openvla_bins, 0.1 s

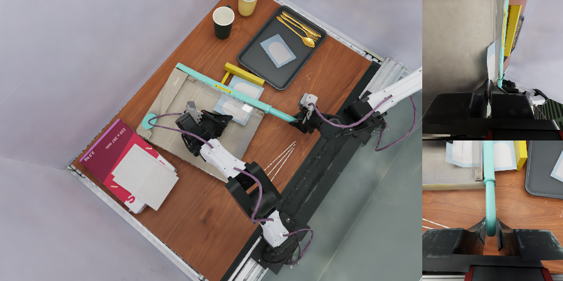R 309 -79 936, -73 -26 63, 48 -85 20, 22. L 62 -88 937, 44 -61 66, 25 -62 -74, 1. Camera 954, 0 -22 -97

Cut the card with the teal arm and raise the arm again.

127 126 126 129 126 132 32 128 128 128 128 128 128 0
